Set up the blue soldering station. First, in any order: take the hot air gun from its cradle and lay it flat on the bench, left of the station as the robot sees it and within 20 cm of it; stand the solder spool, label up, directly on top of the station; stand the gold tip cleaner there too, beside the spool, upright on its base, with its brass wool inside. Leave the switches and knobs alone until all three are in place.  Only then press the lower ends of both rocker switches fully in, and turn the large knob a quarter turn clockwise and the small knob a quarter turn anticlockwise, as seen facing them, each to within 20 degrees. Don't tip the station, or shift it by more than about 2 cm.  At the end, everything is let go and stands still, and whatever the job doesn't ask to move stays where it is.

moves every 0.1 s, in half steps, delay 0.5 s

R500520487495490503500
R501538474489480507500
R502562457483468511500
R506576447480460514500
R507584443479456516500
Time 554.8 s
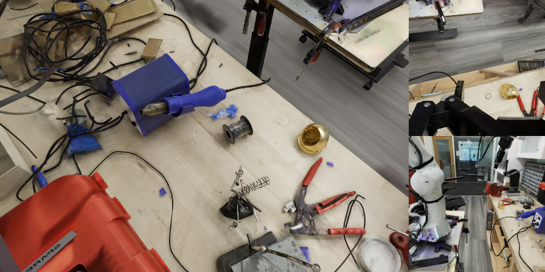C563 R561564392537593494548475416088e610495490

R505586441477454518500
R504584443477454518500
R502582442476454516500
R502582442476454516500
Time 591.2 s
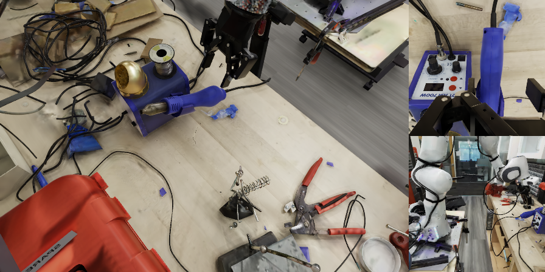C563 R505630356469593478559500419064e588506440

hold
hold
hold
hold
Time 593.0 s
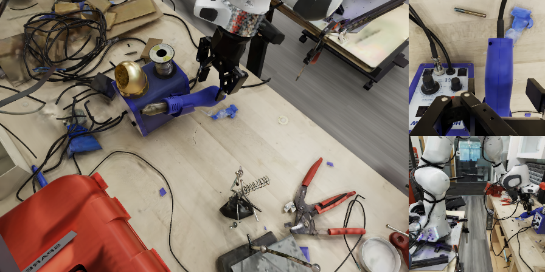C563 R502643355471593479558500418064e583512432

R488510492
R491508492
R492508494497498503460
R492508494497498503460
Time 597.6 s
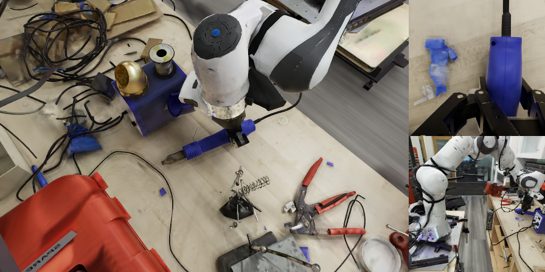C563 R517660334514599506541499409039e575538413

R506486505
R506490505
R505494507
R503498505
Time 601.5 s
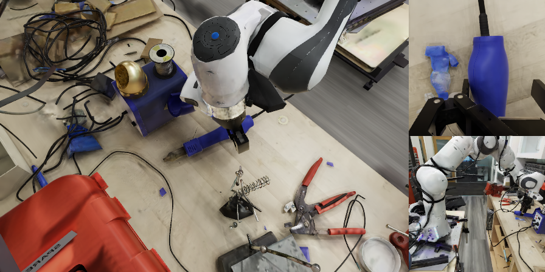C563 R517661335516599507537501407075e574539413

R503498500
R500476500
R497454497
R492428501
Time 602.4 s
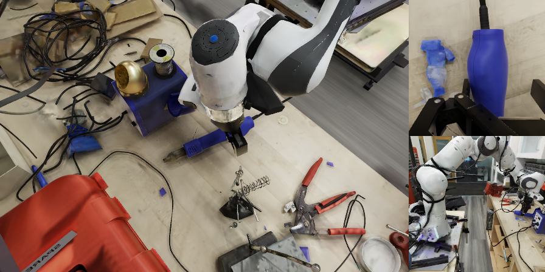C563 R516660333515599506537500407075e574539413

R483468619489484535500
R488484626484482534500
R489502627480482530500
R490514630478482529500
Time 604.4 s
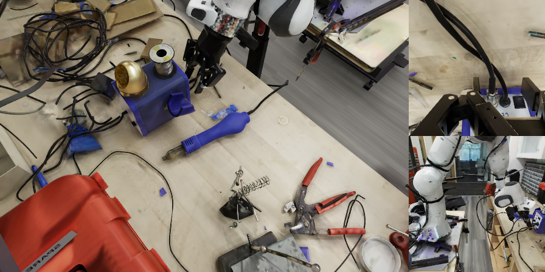C563 R490659372458586470556498417054e562521433

R490504499503494503500
R488504498503494503500
R488504498503494503500
R492504501504494501500
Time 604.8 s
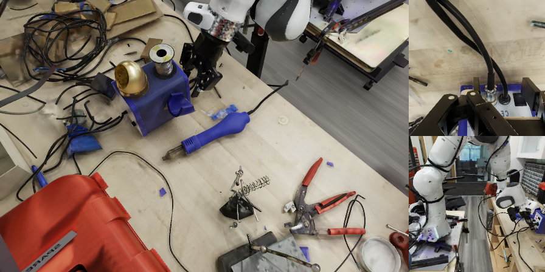C563 R488660370457585469556498417054e561523432

R495504503504494501500
R498504506504494501500
R498504506504494501500
R498504506504494501500
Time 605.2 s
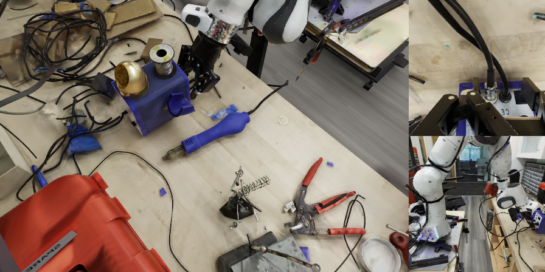C563 R486660368457585469556498417054e560524431

R498504506504494501500
R498502506504494501500
R498502506
R499500504
hold
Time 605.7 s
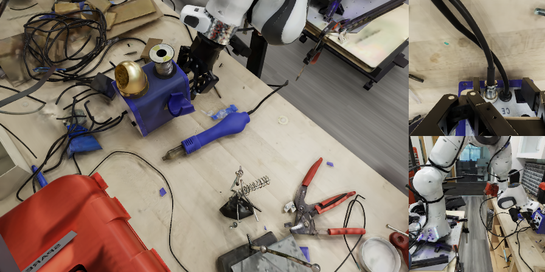C563 R486660368457584469556498417054e560524431

hold
hold
hold
R498500499
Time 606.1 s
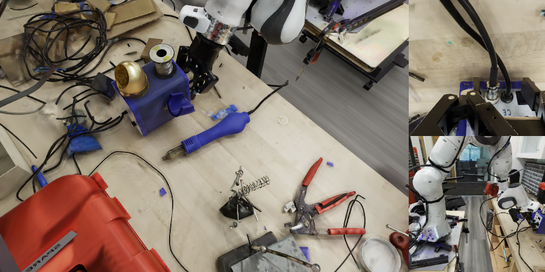C563 R485660368457585469558500419054e560524431

R495500496
R492502494
R489502491
R486502488
R485502487
R485500487
R485500487
R486500488
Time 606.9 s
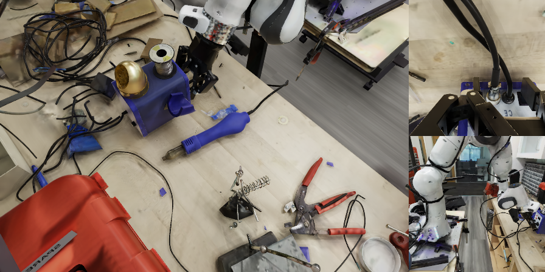C563 R485661369457585469559500419054e560524431

R488498490
R489496488
R489496488
R489496488
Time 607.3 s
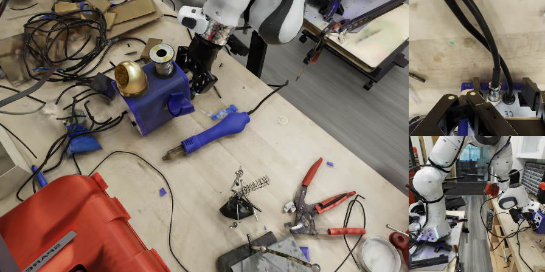C563 R485661369458586470559500419054e560524431

R489496488
R489494488
R491494489
R491492489
R491492489
R491492489
R509490502
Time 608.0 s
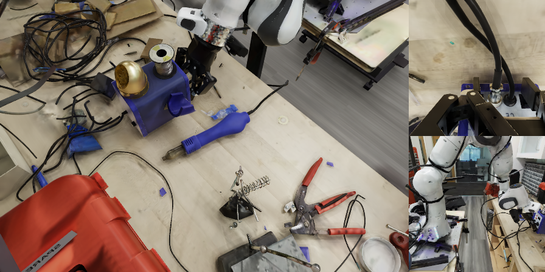C563 R485662368458586470559500419054e559525431

R525488516
R548484533
R571480547
R575474548507502504500
R570466544516502506500
R558456533521504510500
R553454527526502509500
R547458524525502508500
R537464524526504506500
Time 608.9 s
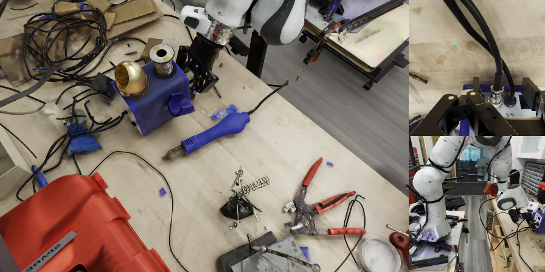C563 R486661370456585469559501419054e561524430

R528470526525504508477
R515478529528504510477
R508478528535506517480
R501476527542508522490
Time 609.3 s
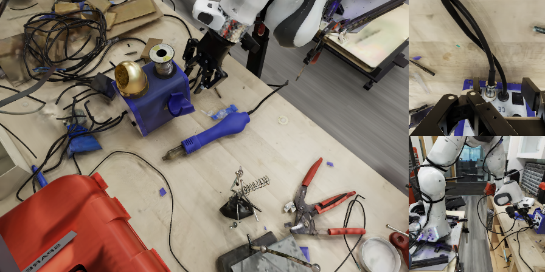C563 R490656372450584478558513420054e576522424

R496474523546510529500
R493474520550510534500
R485482527545512533500
R479486534539512531500
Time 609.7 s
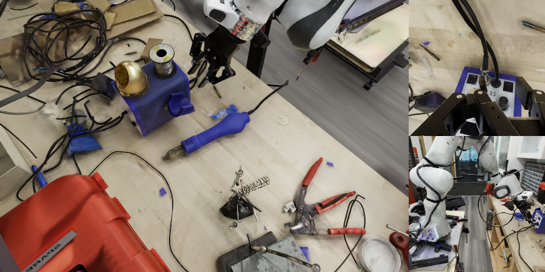C563 R494649371447584487558525423036e598524418

R474494541527512523500
R477500543515512513500
R481504544508512506500
R489506543503514500500
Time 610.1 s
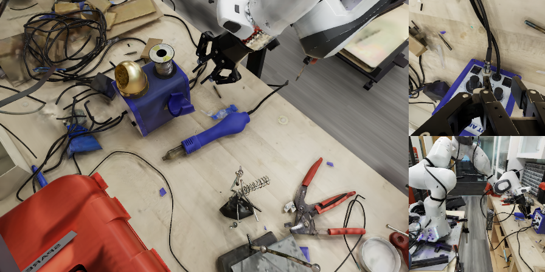C563 R496644369440580505556546431031e622537413

R496506541500512497500
R499508538500512497500
R501508533500510497500
R501508527500508497500
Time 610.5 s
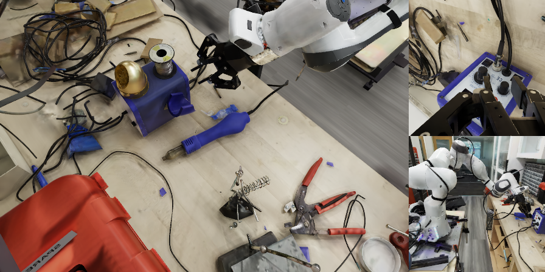C563 R494642369431570515549562438031e632552411

R501506517
R504504508
R504502501
R505502497
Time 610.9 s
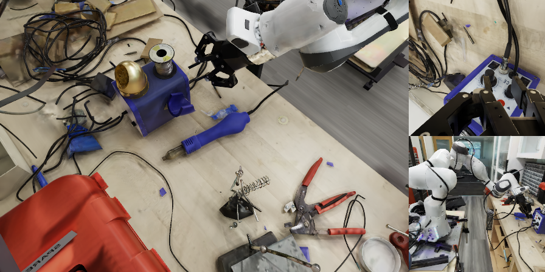C563 R493642371431570518547563438031e633553410

R505502497
R505502497
R505502497
R504502498
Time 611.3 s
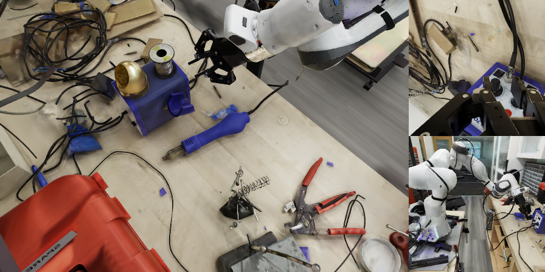C563 R493643374431570520545563436031e633553410

hold
hold
hold
hold
hold
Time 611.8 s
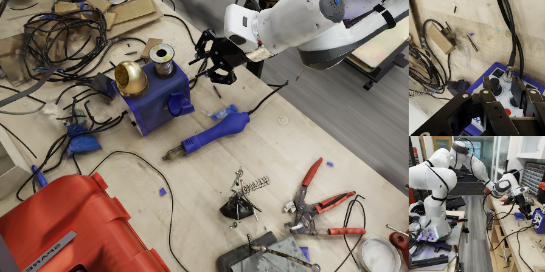C563 R493643374432570520545562436031e632553410

hold
hold
hold
R487508500
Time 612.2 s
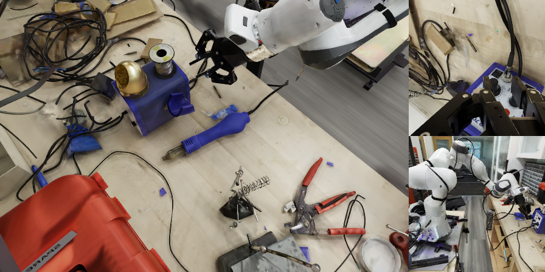C563 R494643374432571520546562436031e632552410

R477514499
R466520497
R457522492
R463516487
R465516486
R468514486500494503500
R470514485500494503500
R472512487502494504500
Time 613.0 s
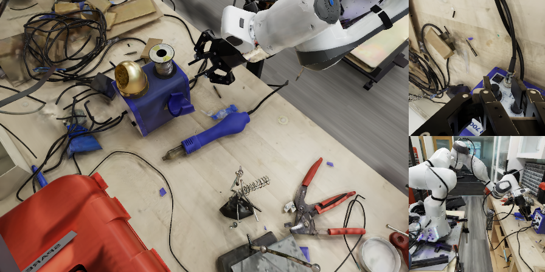C563 R492645375433571521545562436031e630552410

R471510488502494504500
R471510488502494504500
R469512490502494504500
R471512491502494504500
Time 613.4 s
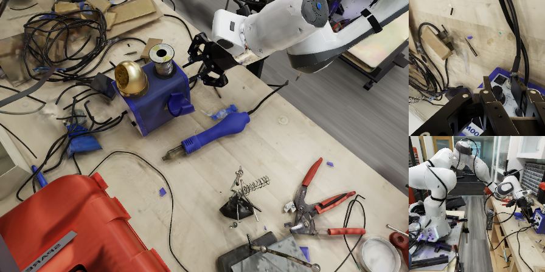C563 R489647375434572521545561435031e626553408

R474510491503494505500
R479506490503494505500
R482504490503494505500
R484504491503494505500
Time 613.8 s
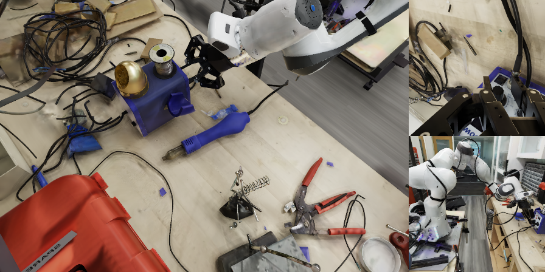C563 R487649375434572520546560434031e624553407

R484504491503494505500
R485504496503496505500
R490504497
R494502498
